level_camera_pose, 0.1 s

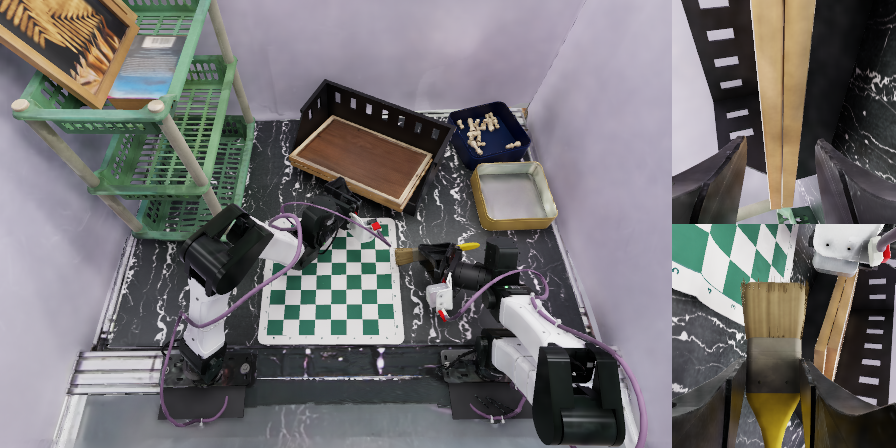R 189 863 413, -87 33 37, -15 -89 44, 37. L 0 862 605, 51 29 81, -13 96 -26, 47. Camera 948, -1 86 50, 100 2 0
R547716353413533537485411544037 L500715401551529581487596474047

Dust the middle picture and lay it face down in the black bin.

R547716353413533537485411544000 L497709397555528579491596472070
